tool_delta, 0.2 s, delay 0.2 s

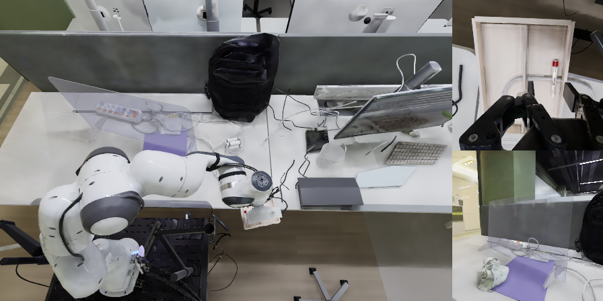R 118 987 208, 2 100 -2, -98 2 -19, 44. Camera 1106, -1 90 44, 100 1 0

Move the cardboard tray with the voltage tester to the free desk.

R509469537498498498494
